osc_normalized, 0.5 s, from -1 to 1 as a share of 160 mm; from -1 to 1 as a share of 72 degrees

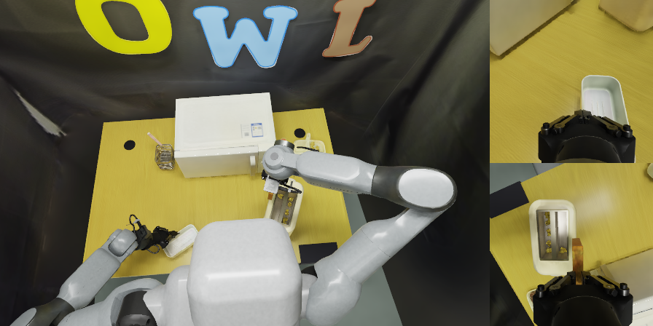R 398 -169 311, 18 -6 -98, 34 94 1, 12. L 288 244 53, 27 -54 -80, -85 -53 6, 1. Camera 1 -41 1356, 42 -2 -91, -7 -100 -1

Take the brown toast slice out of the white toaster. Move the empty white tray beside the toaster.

[0.156, 0.033, 0.089, 0.005, 0.002, 0.012, 1.00, -0.038, -0.175, -0.016, 0.004, 0.001, -0.039, 1.00]
